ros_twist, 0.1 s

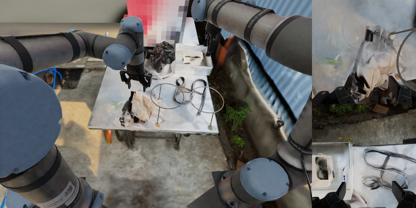R 637 -317 228, 0 0 -100, -99 12 0, 88. L 434 53 162, -1 0 -100, -30 -95 0, 72. Camera -118 6 753, 61 -5 -79, -5 -100 3

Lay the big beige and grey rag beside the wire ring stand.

right_twist: {linear: {x: 0.000, y: 0.000, z: 0.000}, angular: {x: 0.00, y: 0.00, z: 0.00}}
right_gripper: {position: 0.088}
left_twist: {linear: {x: 0.068, y: 0.123, z: 0.166}, angular: {x: -0.02, y: -0.02, z: 0.06}}
left_gripper: {position: 0.082}
